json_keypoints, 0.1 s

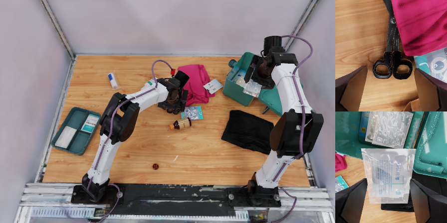R 427 -330 194, 49 -11 -86, -37 -92 -9, 64. L 402 14 22, 39 -10 -91, -21 -98 1, 72. Camera -170 18 979, 50 2 -87, 2 -100 -1
{"right": {"points": [367.7, -316.7, 297.0, 442.4, -291.4, 197.4, 411.5, -368.7, 189.7]}, "left": {"points": [354.8, 25.9, 131.7, 392.2, -30.8, 22.6, 411.8, 58.7, 21.3]}}

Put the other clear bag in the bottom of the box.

{"right": {"points": [401.6, -310.4, 313.8, 475.5, -314.7, 216.9, 454.9, -351.9, 212.3]}, "left": {"points": [351.7, 24.3, 112.7, 387.0, -30.4, 2.0, 406.6, 59.0, 1.9]}}
